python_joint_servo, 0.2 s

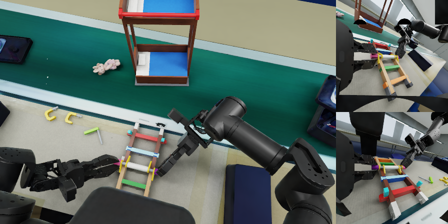R joints -62 -30 83 -87 -59 63 67, 244 12 37, -73 49 -48, 56 0 -83, 20. L joints -17 99 -80 -131 -12 -9 20, 227 184 41, 53 -69 -50, -72 -5 -69, 22. Camera 126 -43 881, 38 10 -92, 25 -97 0
right.servo_j([-1.082, -0.518, 1.449, -1.520, -1.035, 1.094, 1.161])
right.gripper.move(0.020)
left.servo_j([-0.298, 1.727, -1.396, -2.283, -0.205, -0.165, 0.343])
left.gripper.move(0.022)

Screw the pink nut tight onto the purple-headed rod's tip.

right.servo_j([-1.083, -0.507, 1.457, -1.500, -1.034, 1.088, 1.182])
right.gripper.move(0.008)
left.gripper.move(0.000)
